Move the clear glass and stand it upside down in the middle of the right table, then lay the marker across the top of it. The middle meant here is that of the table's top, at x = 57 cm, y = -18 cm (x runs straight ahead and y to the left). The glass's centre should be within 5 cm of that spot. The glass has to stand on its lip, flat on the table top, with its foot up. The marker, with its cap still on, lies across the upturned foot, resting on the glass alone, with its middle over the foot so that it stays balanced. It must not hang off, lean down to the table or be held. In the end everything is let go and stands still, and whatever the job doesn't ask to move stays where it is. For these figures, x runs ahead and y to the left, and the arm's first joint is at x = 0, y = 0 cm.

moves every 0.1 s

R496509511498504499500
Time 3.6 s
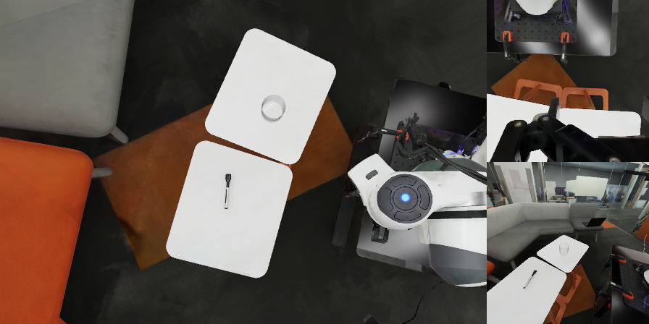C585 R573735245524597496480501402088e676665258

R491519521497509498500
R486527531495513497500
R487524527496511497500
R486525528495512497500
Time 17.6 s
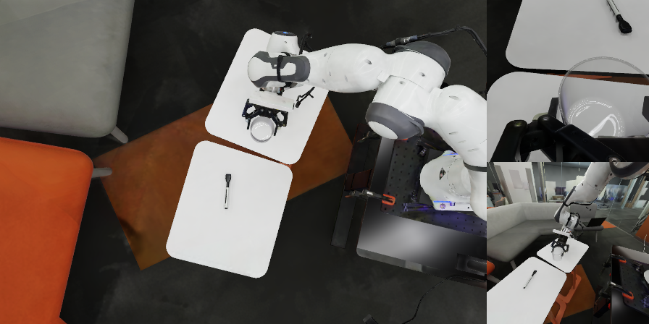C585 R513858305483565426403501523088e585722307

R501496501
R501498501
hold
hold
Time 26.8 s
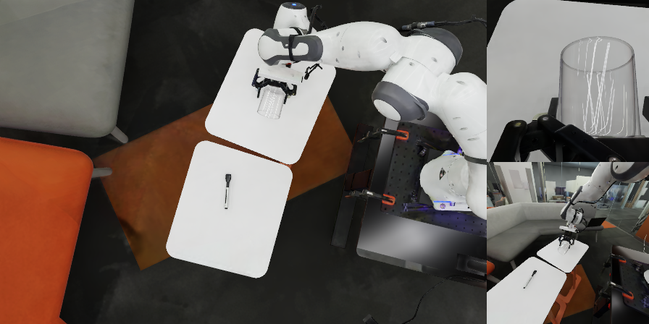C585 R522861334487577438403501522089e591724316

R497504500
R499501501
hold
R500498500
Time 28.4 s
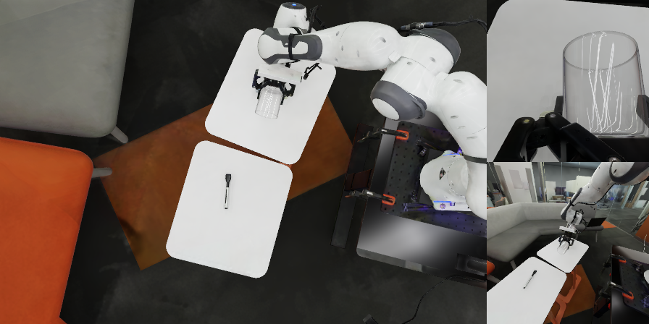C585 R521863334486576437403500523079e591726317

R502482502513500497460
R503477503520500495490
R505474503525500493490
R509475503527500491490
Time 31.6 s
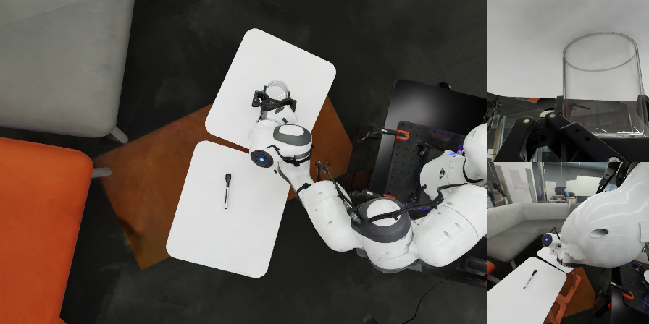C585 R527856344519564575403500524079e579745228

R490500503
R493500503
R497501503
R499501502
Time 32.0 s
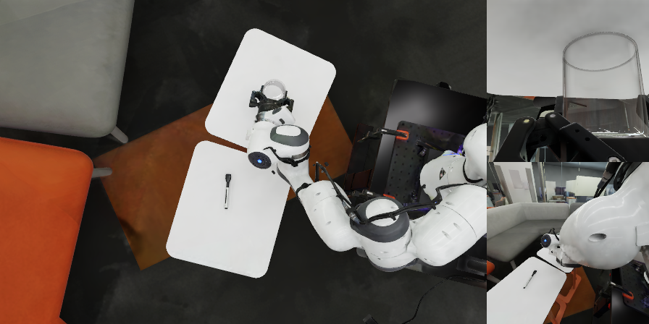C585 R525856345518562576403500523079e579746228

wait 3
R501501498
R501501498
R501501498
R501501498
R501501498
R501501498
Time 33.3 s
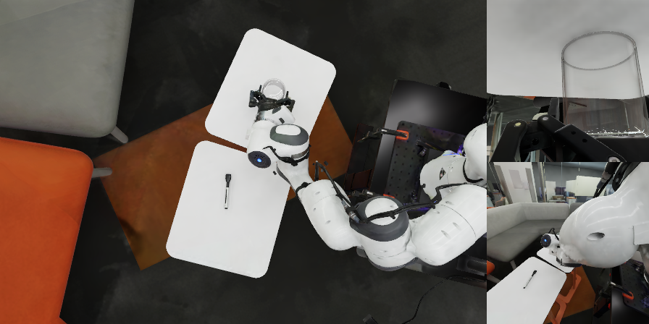C585 R525856345518562576403500523089e579746228

R496486481
R494476470
R491470460498501500500
R491466455497501500500
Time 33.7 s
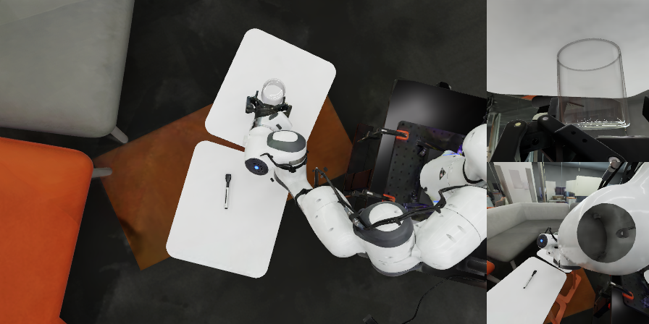C585 R521853338517563576402500522089e581743225

R493466454495501500500e513456482
R493470454491500500500e511450491
R493475455487500501500
R492478455484499501500
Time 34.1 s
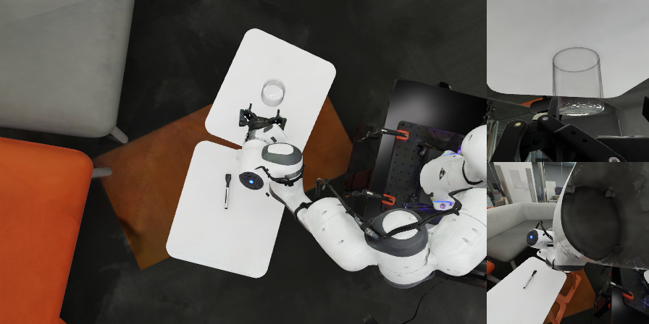C585 R515845325514568572402499521089e583733222

R498485466487499500500
R497489464486498499500
R495493461484498499500
R491494455482497499500
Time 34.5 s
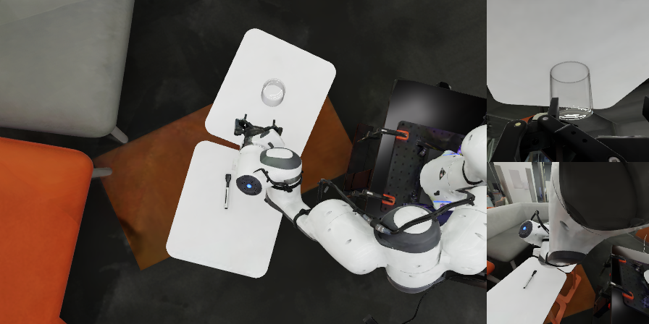C585 R511842315512575565402499519089e585724223

R494495465485498499500
R492496463484498499500
R489497461483498499500
R485500455481497500500
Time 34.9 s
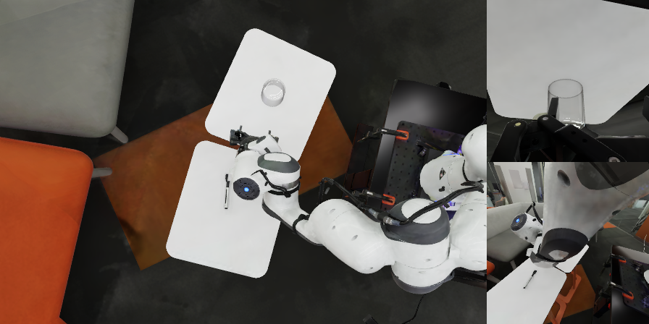C585 R507841305509582556401500517089e585717226

R489500464484498499500
R487501462484498500489
R486502460483498500489
R483504454481497500492
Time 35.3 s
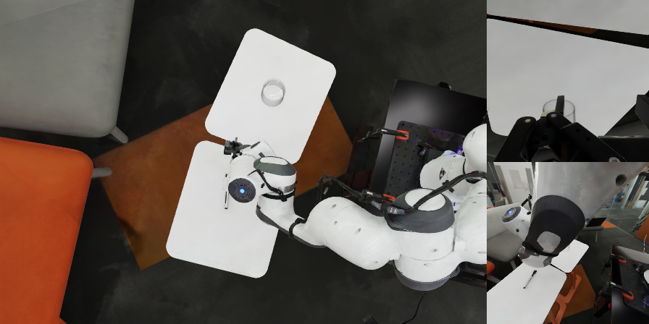C585 R502840295506589546401500515077e585712229

R488504464485498499500
R487504463484497499489
R486506460483497500489
R483509454481497500492
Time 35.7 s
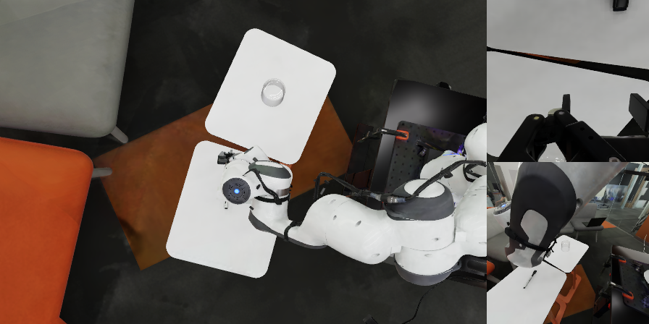C585 R496841285504594534401500512066e584710233

R488507464485497499500
R487509464485497499489
R486511461484497500489
R485514457483497500493
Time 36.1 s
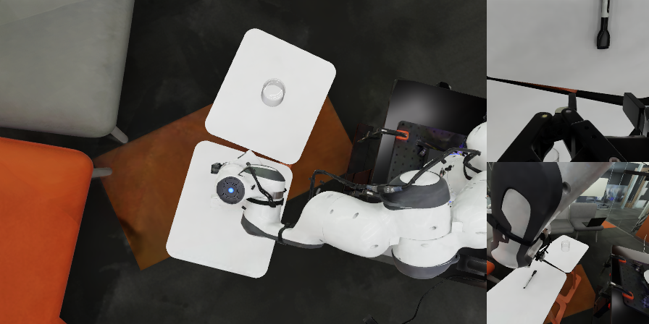C585 R491842275502597523401499510055e583709237

R489512465485497499500
R491513469487497499500
R493515474488497499500
R494517475489497499500
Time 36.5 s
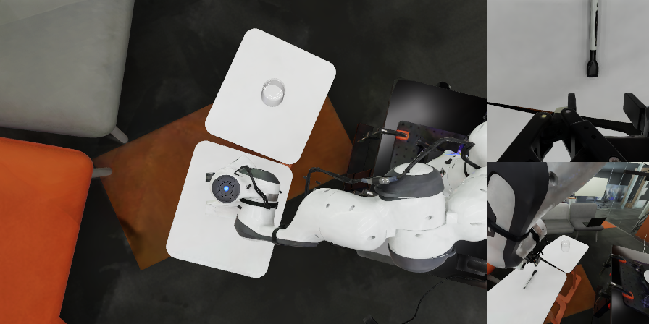C585 R487844267500599513400499509055e581710240

R496518478490497499500
R497518481491498499500
R498518484492498499500
R498519486493498499500
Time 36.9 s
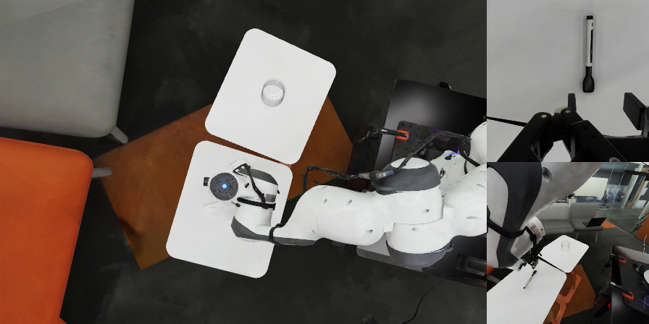C585 R485845263499600507400499508055e580711242

R498519486494498499500
R498519486494498499500
R499519486494498499500
R500517489495498498500
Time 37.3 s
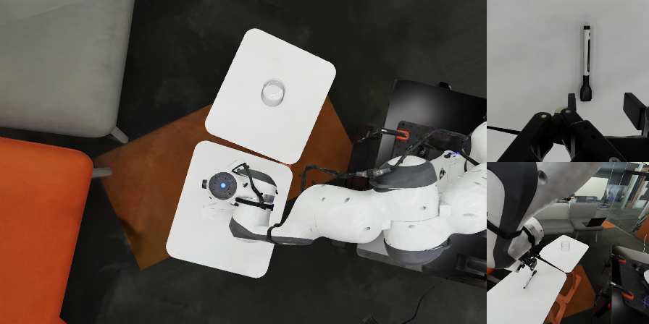C585 R484847261499600503400499507055e579712243

R501516492496498498500
R502515494497498498500
R503514494497498498500
R504514494497498498500
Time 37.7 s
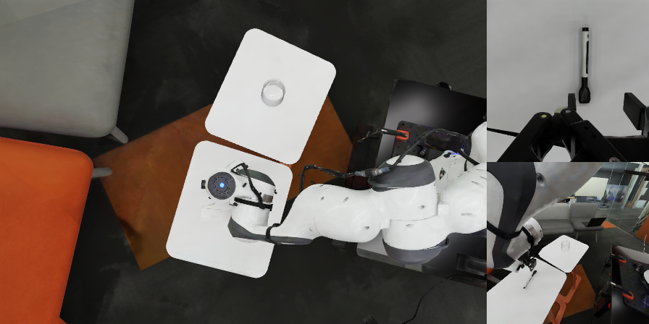C585 R483847260499600502400499507055e579713244

R504514494497499498500
R503513495
R501509497
R500505499
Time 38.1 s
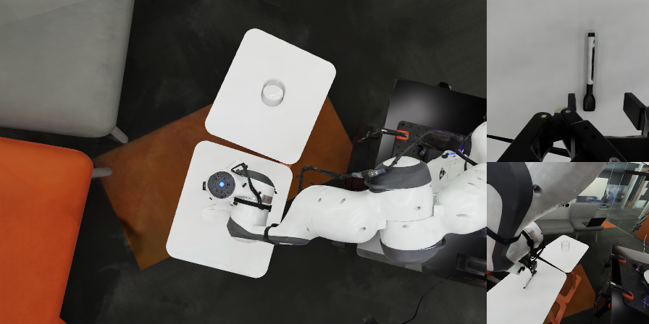C585 R484851259501600500400501506055e578715243

hold
R500498500
R500497500
R501497500
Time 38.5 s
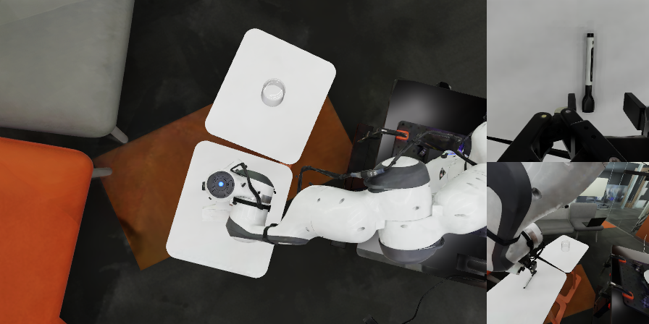C585 R484851259501600500400501506055e578716243

R501498500
R502498500
R502498500
R502498500
R502498500
R502498500
R502512497500500500493
R502523495500500500493
R502532493500500500493
R500529496
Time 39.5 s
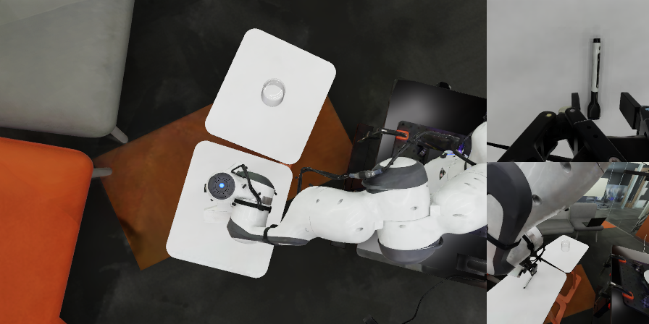C585 R486853257502600499400502506048e578717243

R495529499
R491527501501500503500
R490525501501500503500
R490524502501500503500
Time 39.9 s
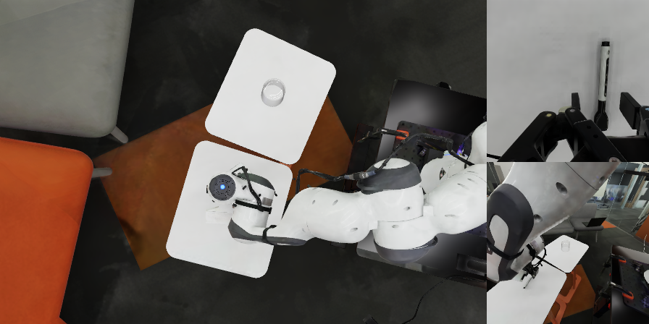C585 R487860256503600499400503506048e576721243

R489521502501500503500
R489520501501500504500
R489519501501500504500
R490518501501500503500
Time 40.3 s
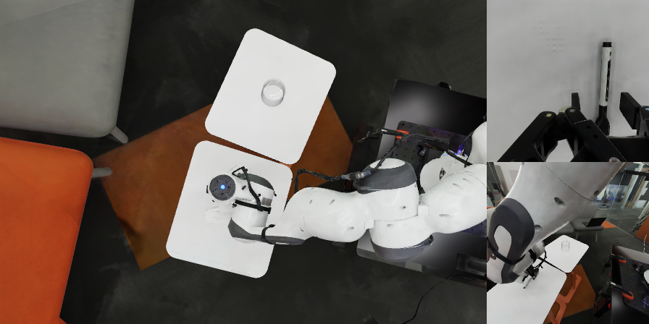C585 R487864256503600499400503506048e576724243

R491518501501500503500
R491515501501500503500
R491512501501500503500
R491510501501500503500
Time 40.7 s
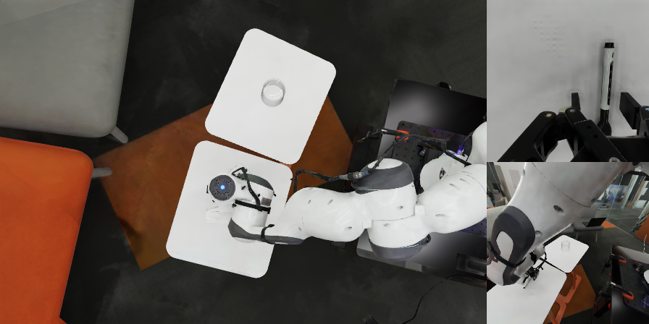C585 R487866256503600499400503506048e575726243

R491508501501500503500
R491508501501500503500
R492508501501500503500
R493508501
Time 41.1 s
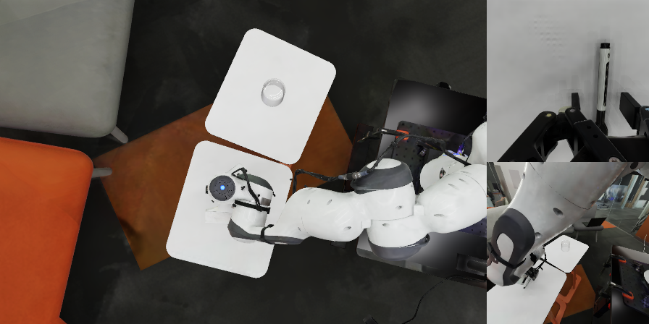C585 R485866257502600499400502506048e575727243

R495506501
R497504501
hold
hold
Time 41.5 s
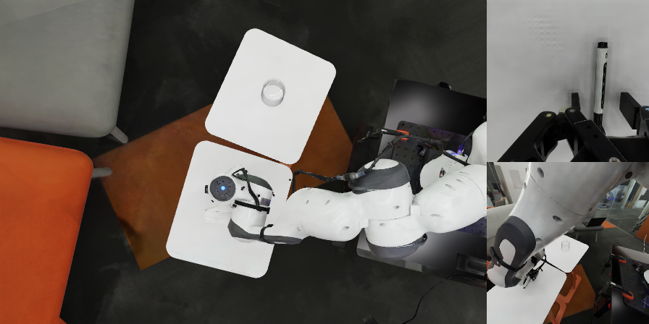C585 R484868257500600500400500505048e574729243

R500498499
R501498499
R502498499
R502498500
R502498500
R502498500
R502498500
R502498500
R502499500500500500460
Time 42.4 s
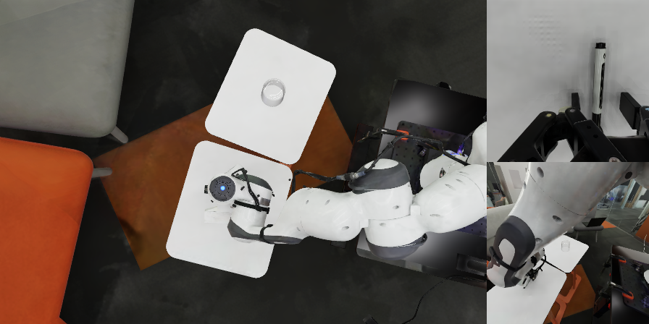C585 R484868257500600500400500505046e574729244

R502500499500500500460
R502500499500500500460
R502500499500500500466
R502500499500500500477
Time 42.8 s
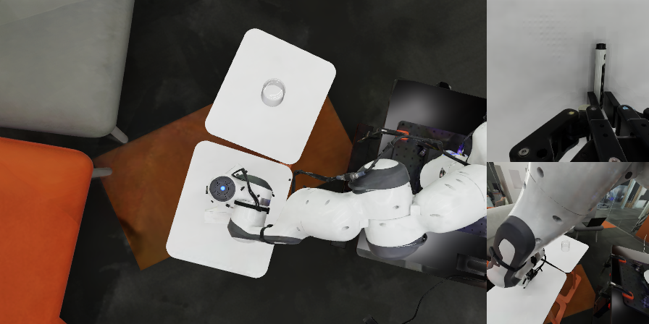C585 R484868257500600500400500505011e574729244

R502500500500500500487
R502500500500500500491
R502500500500500500491
R504477505500500500491
R506455510
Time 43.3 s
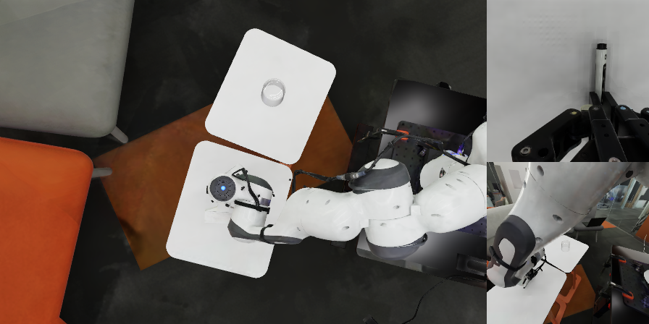C585 R484868257500600500400500506009e574728244

R511438521
R518428532
R528432544
R537439551500497497491
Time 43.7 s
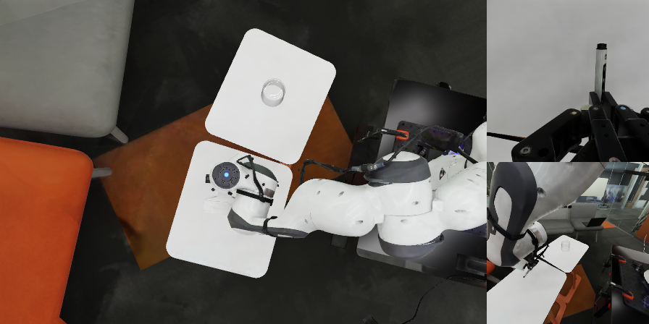C585 R485849266497600500400497508009e578713246

R539454550500497496491
R538465547500497496491
R534473543500496496491
R525481530500496497491
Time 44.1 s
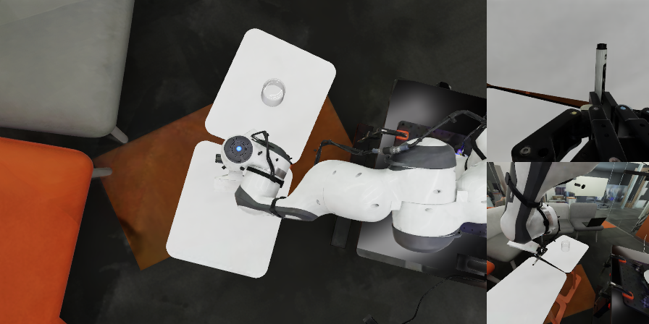C585 R493840280498600499400498509009e583702251

R523484531501496497491
R522485534501496498491
R524484541501496498491
R518486534501496498491
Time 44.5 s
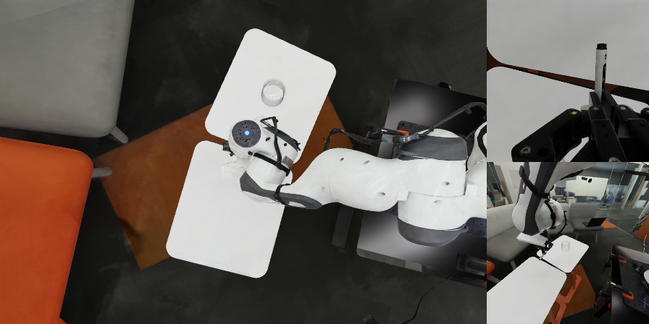C585 R499837289499600499400499509009e585698254

R518486536501496499491
R519487538501496499491
R522488543501496499491
R517490535501496499491
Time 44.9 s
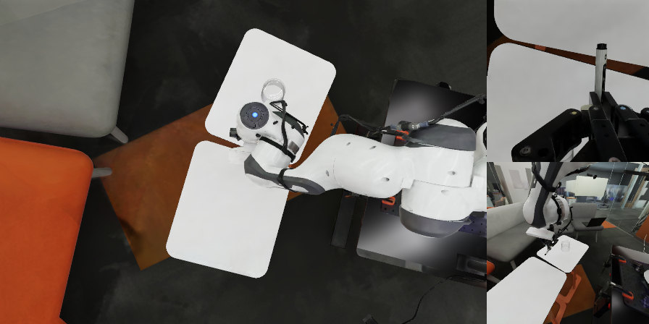C585 R504835299500600499400500509009e586695259

R517491537501496499491
R517492539501496500491
R520493544502496500491
R515494535502496500491
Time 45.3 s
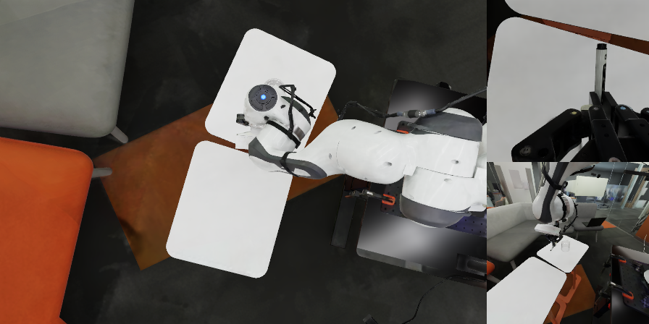C585 R510834310500600499400500509009e587694263

R516495536501496500491e505494519
R516497538501496500491e504496520
R518498543501496500491
R515498535501496500491
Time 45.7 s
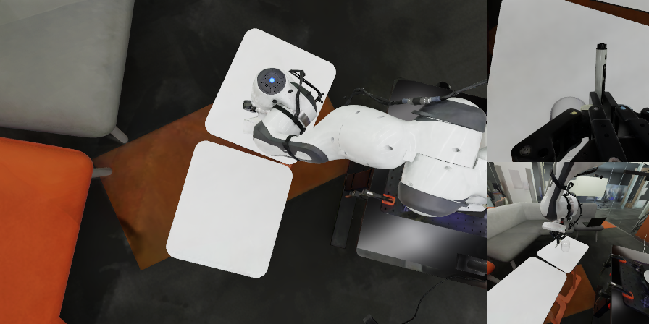C585 R515835321500600499400500509009e587693268

R515501535501496500491
R514504535501496500491
R515506537501496500491
R512506532501496500491
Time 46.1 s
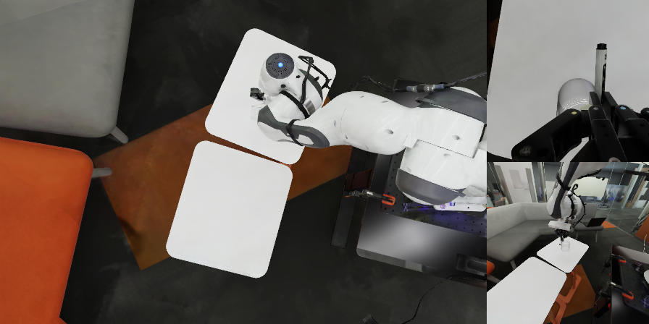C585 R519836329500600499400500509009e587693273

R509511528501496500491
R505516522501496500491
R503519519501496500491
R501519517501496500491
